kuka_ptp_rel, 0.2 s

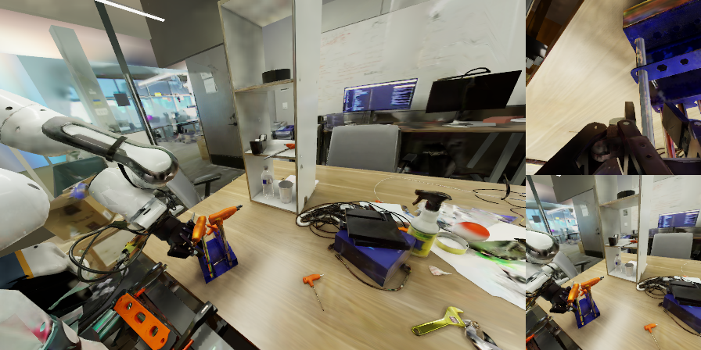R joints -80 -53 113 -145 -139 198 -127, 317 47 135, 32 -47 -82, 78 62 -5, 26. Camera 146 -367 552, 72 55 -42, 56 -82 -10

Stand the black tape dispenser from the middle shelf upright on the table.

PTP_REL {A1 5.20, A2 1.99, A3 -2.97, A4 -2.18, A5 0.06, A6 0.42, A7 1.59}
GRIP(26.1)
